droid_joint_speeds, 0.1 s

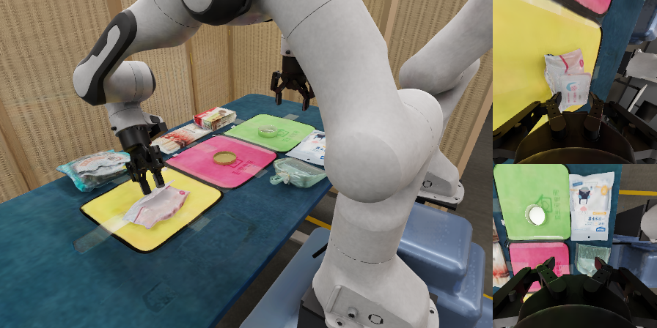R joints -19 -26 36 -156 21 132 45, 364 -151 188, 0 0 -100, -100 0 0, 85. L joints -3 41 3 -92 10 95 38, 521 294 62, -60 21 -77, -80 -11 59, 58. Camera -68 691 520, 51 -70 -50, -81 -59 0

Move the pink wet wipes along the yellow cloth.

[0.00, 0.00, 0.00, 0.00, 0.00, 0.00, 0.00, 0.00, -0.02, 0.02, 0.02, 0.02, -0.03, 0.03, 0.02, 0.00]
